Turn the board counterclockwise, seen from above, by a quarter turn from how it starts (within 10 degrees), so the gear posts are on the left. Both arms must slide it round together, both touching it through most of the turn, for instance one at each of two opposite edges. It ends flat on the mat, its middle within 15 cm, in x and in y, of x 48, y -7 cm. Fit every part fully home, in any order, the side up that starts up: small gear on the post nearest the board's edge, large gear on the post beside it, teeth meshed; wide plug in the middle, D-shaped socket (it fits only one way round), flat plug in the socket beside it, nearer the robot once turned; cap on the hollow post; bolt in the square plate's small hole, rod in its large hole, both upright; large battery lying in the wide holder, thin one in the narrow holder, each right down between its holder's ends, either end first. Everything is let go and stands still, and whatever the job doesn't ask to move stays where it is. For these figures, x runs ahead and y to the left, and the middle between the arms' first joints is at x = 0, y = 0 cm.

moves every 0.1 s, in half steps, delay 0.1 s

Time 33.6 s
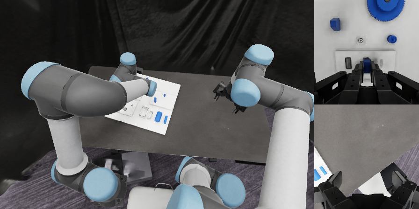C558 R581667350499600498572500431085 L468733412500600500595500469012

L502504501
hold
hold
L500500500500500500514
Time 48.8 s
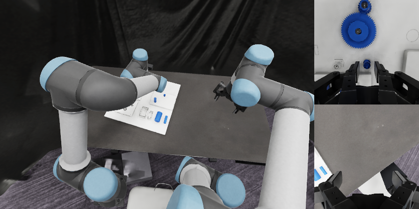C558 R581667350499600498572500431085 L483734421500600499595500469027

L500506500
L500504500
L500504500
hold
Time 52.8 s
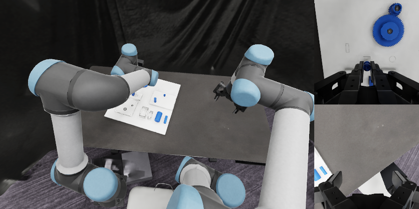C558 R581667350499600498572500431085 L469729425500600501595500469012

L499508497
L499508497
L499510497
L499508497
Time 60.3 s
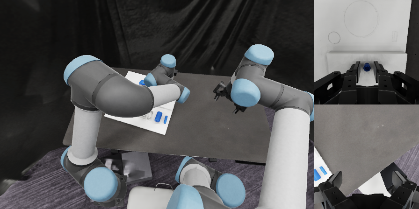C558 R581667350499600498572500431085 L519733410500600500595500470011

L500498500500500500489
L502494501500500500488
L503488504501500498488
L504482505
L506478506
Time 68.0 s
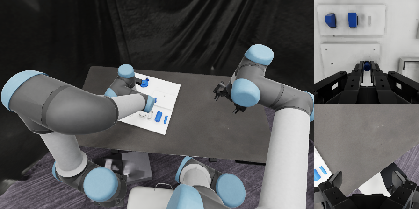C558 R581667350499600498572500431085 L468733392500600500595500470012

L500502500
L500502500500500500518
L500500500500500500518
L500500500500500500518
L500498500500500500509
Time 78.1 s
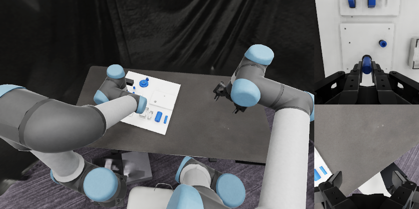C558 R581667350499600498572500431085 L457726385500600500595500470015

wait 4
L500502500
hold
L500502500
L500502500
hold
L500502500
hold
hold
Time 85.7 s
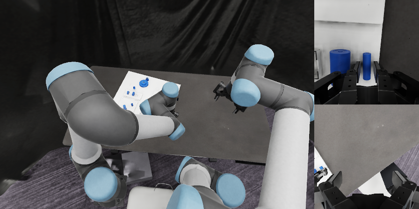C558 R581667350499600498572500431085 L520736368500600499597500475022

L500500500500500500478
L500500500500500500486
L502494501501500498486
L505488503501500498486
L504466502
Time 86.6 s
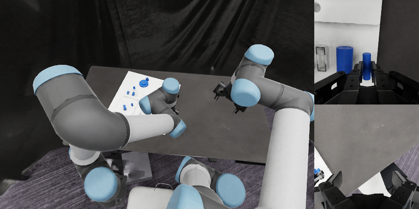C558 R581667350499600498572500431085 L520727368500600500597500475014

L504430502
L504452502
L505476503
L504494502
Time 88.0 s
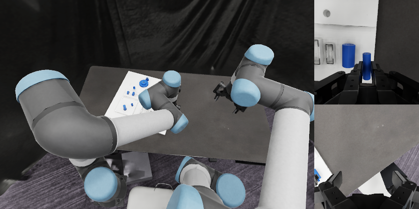C558 R581667350499600498572500431085 L519717369501600500597499475014

L348584545499510502490
L354580535499510502490
L420544514499506502490
L477516501
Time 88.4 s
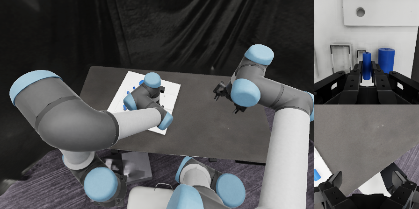C558 R581667350499600498572500431085 L497729376500600500595500469014

L496504498
L495504497
L496504498
L496502498
hold
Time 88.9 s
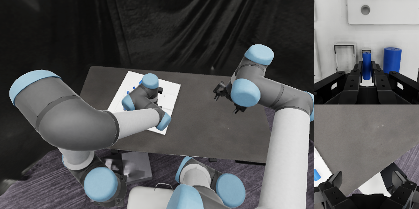C558 R581667350499600498572500431085 L497729375500600500595500469014

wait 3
L500504500
L500508500
L500510500
L498508499
L498508499
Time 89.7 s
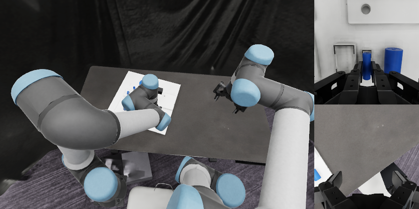C558 R581667350499600498572500431085 L497731375500600500595500469014

L498506499
L500506500
L500506500
L500508500
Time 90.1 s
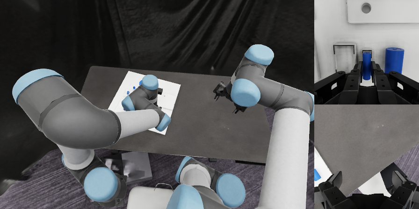C558 R581667350499600498572500431085 L496731375500600500595500469014

L500506500
L500504500
hold
L500504500
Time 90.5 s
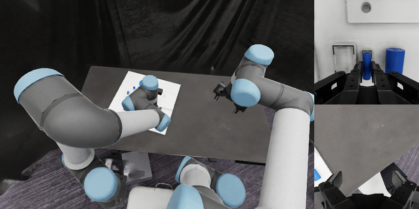C558 R581667350499600498572500431085 L496732375500600500595500469014

hold
hold
L500502500
L500504500
hold
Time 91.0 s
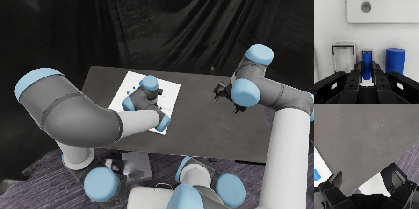C558 R581667350499600498572500431085 L496733375500600500595500469014

hold
L500502500
L500504500
L500504500
hold
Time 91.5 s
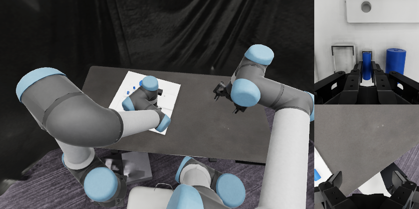C558 R581667350499600498572500431085 L496733375500600500595500469014

L500502500
L500504500
L500504500
hold
hold
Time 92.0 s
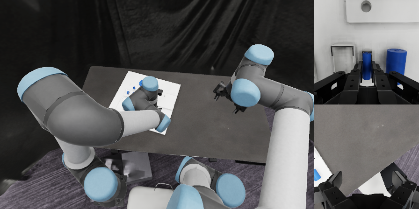C558 R581667350499600498572500431085 L496734375500600500595500469014

hold
hold
L500500500500500500514
L500500500500500500509
L500498500500500500509
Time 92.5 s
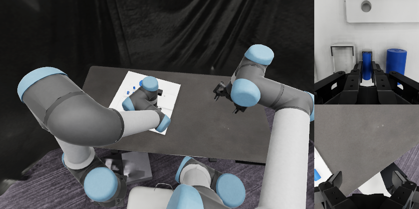C558 R581667350499600498572500431085 L496734375500600500595500469022

hold
L504488502
L506476506502500496500
L504460505501500498521
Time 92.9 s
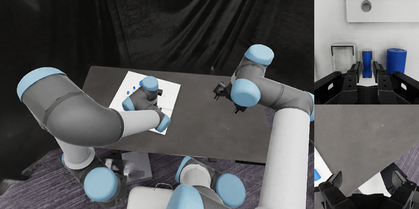C558 R581667350499600498572500431085 L497732375500600500595500469023

L502450501501500498521
L502464501500500500519
L504482502501500498507
L504496502
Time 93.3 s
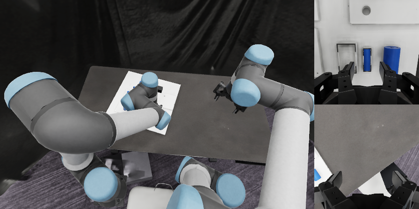C558 R581667350499600498572500431085 L496727375500600500595500469044

L504494502
L504494502
L504496502
L502496501
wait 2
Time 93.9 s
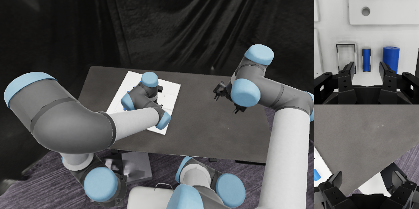C558 R581667350499600498572500431085 L497726375501600500595500469044

hold
hold
L526502494
L571506477499504502500
L589508471
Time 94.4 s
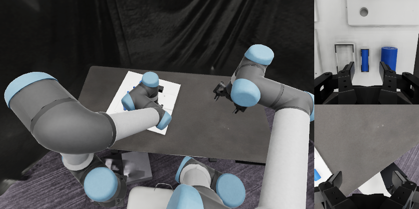C558 R581667350499600498572500431085 L500726375501600500595500469044

L557506479
L517504493
hold
hold
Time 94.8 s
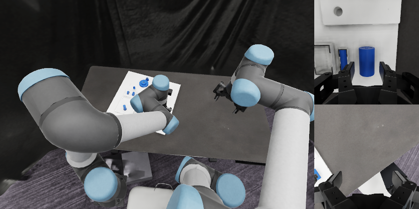C558 R581667350499600498572500431085 L509727372500600500595500468044

hold
L500512500
L497524501499498502500
L497528501
L498524499
L498520499
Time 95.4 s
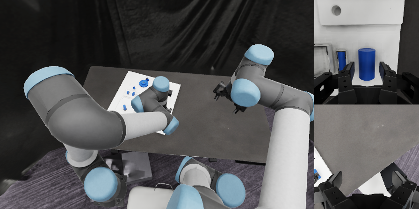C558 R581667350499600498572500431085 L509730372500600500595500468044

L498522499
L496516498
L496510498
L496506498
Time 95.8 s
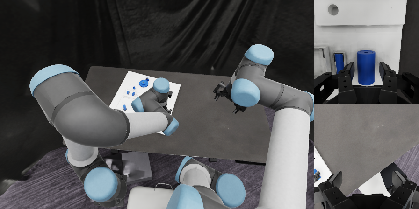C558 R581667350499600498572500431085 L509733372500600500595500468044

L496506498
L496506498
L496504498
L496504498
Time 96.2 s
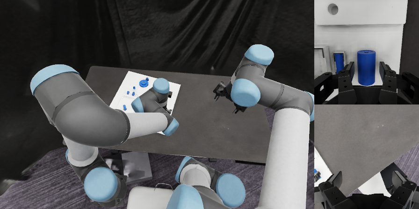C558 R581667350499600498572500431085 L509734372499600500595500468044

L496504498
L498502499500500500460
L498502499501500498460
L498500499501500498460
L498500499500500500469
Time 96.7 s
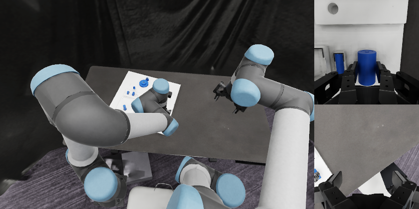C558 R581667350499600498572500431085 L509734372500600500595500468031

L502494501500500500469
L504490502501500498469
L504460502
L502432501
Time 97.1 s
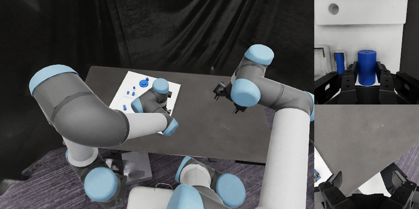C558 R581667350499600498572500431085 L509732372500600500595500468031

L502444501
L504474502
L504496502
L504496502
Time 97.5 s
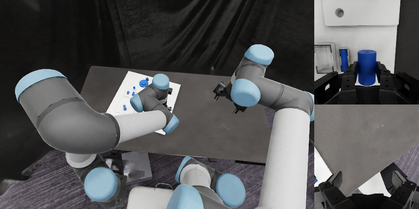C558 R581667350499600498572500431085 L509725372501600500595499468031

L504496502
L504496502
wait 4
L473502513
L412506537499498502490
L356512552
L364512542
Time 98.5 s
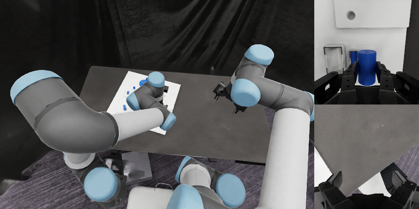C558 R581667350499600498572500431085 L496725378500600500595500469031

L424508518
L478504502
L497504496
L497504496
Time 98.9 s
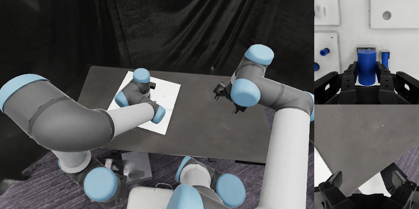C558 R581667350499600498572500431085 L487726380500600500595500469031

L497504496
L497504496
L496502498
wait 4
L500504500
L500508500
L500510500
L500510500
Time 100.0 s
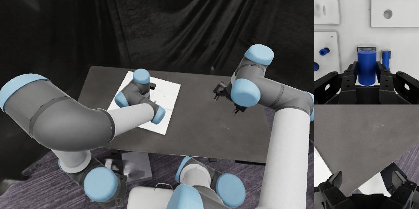C558 R581667350499600498572500431085 L487727380500600500595500469031

L500508500
L500506500
L500504500
hold
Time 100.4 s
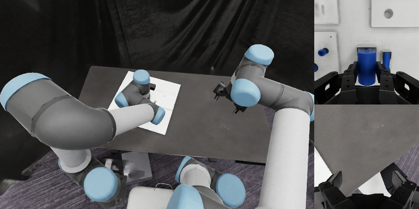C558 R581667350499600498572500431085 L487728380500600500595500469031

L500504500
L500504500
L500504500
hold
L500504500
hold
L500504500
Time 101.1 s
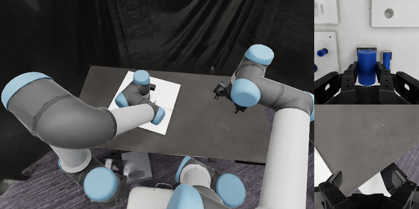C558 R581667350499600498572500431085 L487729380500600500595500469031

hold
L498506499
L498506499
L498508499
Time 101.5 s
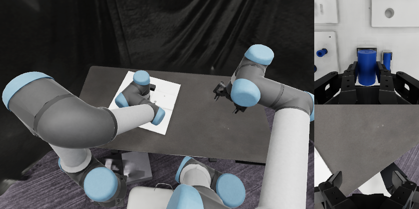C558 R581667350499600498572500431085 L487730380500600500595500469031

L498506499
L498506499
L498506499
L499504502
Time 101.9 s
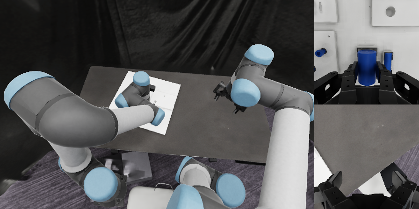C558 R581667350499600498572500431085 L487731380500600500595500469031

L499506502
L499504502
L500506500
hold
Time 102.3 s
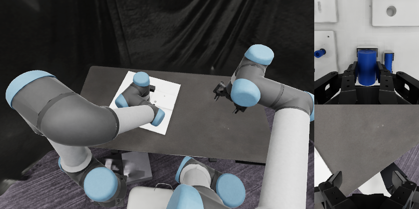C558 R581667350499600498572500431085 L487732380500600500595500469031

L500504500
L501504503
L503506504
L501504503
